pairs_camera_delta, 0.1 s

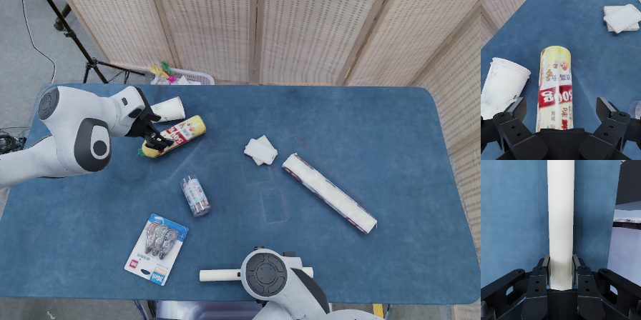R 52 307 788, 3 36 93, 3 93 -36, 25. L -223 -87 860, 46 7 88, 50 80 -33, 85. Camera 877, 0 -37 -93

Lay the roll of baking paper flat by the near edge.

R: position x=-12 y=-4 z=+10 rotation rx=-0.5 ry=-1.0 rz=+1.4 grip=-24 | L: position x=+0 y=+0 z=+0
